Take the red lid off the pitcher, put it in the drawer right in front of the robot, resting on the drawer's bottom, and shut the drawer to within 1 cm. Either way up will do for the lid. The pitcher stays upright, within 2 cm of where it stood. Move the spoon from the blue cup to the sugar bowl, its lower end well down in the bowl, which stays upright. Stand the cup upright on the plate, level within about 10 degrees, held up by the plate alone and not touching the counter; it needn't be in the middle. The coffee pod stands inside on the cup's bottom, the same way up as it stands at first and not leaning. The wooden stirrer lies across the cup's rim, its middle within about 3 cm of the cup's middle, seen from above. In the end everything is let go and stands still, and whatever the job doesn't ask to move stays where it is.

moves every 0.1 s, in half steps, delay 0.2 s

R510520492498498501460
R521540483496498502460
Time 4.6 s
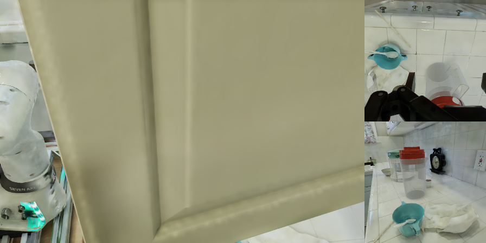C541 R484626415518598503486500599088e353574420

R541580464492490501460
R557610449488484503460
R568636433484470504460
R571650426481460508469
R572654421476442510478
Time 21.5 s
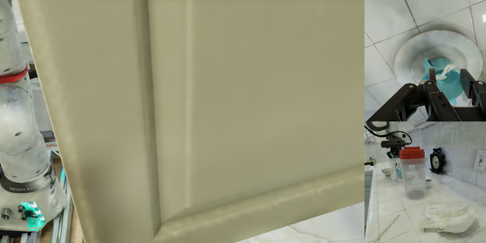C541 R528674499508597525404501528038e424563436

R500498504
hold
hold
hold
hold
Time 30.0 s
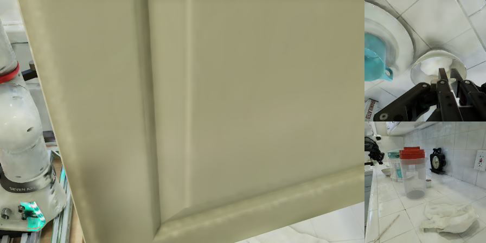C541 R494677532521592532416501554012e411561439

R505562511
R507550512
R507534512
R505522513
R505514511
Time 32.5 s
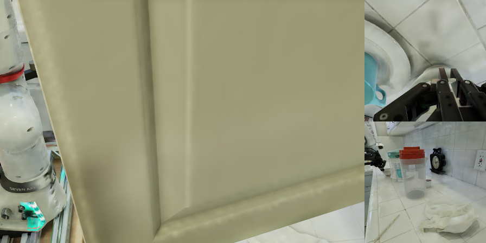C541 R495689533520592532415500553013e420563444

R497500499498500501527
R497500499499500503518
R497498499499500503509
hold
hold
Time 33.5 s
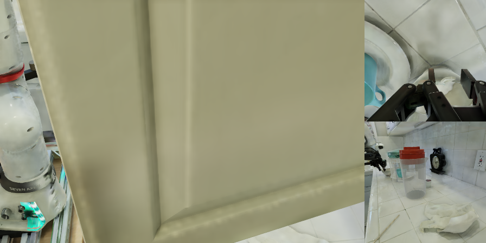C541 R494688533519593531416499554040e418563442

R494476491
R489454483
R496428463497524508530
R501412444492548518530
R522424426488570522527
R542440418484582524518
R562470412482590520508
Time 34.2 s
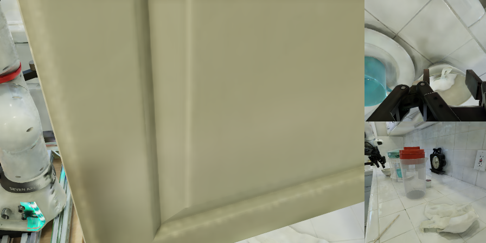C541 R494678527516595526428494569062e413561439

R575492413482594518500
R587514411481596516500
R595526410482596514500
R607542407483598511500
R614554404482598509500
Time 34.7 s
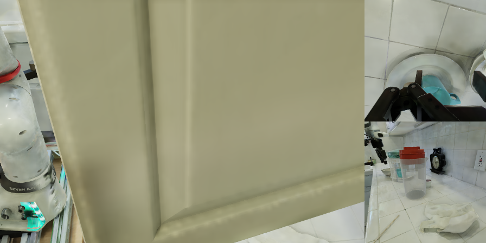C541 R507673507513599504486498599070e413561436

R621564399483598505500
R624572396482600503500
R626572397482600499500
R628570400481600497500
R628560407480598493500
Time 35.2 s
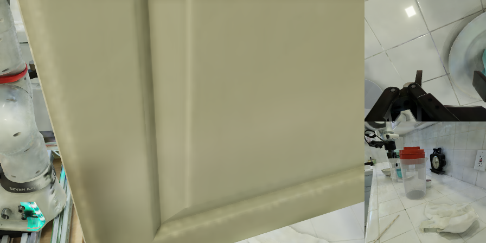C541 R526680484507599487549508587070e427565438

R629552413477596492500
R627542420474596489500
R628534426472596485500
R626528434469594482500
R624524439466592481500
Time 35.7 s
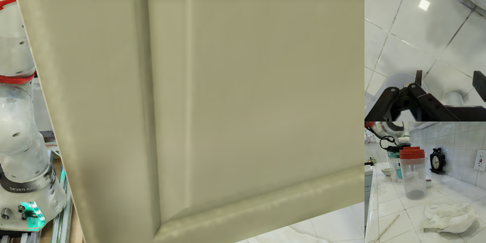C541 R544684466499596474589513544070e443572440

R619520447466584479500
R614518456466576479500
R596520470471558482500
R578522479475544486500
R556526490483524490500
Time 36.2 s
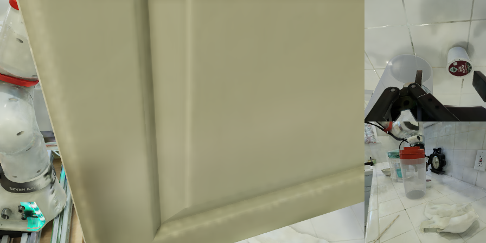C541 R560682454491591460599505490070e456584445

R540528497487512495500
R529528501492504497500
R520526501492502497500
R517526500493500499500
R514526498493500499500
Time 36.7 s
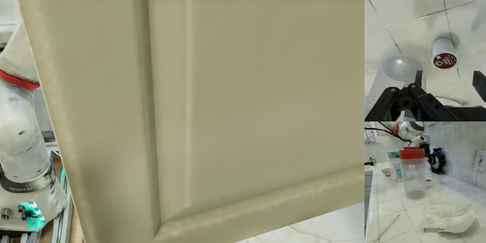C541 R566682453489589456598501479070e462592448

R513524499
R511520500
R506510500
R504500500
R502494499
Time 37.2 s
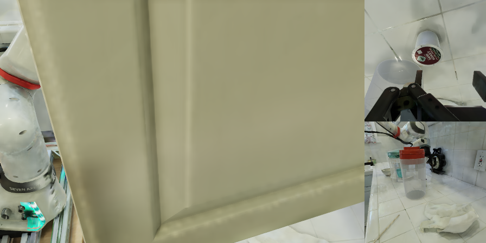C541 R567686453489588454598500479070e464594449

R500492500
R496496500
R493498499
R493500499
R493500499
